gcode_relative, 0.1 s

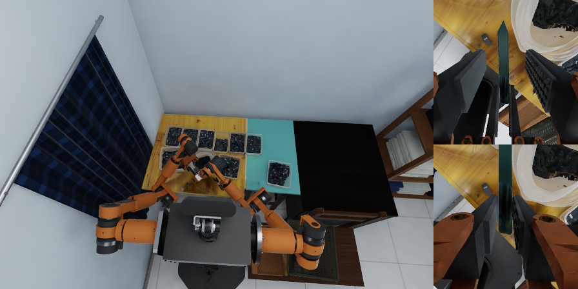R 379 109 171, 25 23 -94, 67 -75 0, 14. L 429 153 199, -5 -3 -100, 68 -73 -1, 40. Camera -105 -35 1535, 46 3 -89, 6 -100 0

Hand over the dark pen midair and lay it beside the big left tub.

T1 G91 G1 X0.0 Y0.0 Z0.0 A0.0 B0.0 C0.0 S0.0
T2 G91 G1 X-1.0 Y-1.9 Z-10.0 A-0.2 B-0.2 C0.2 S37.3
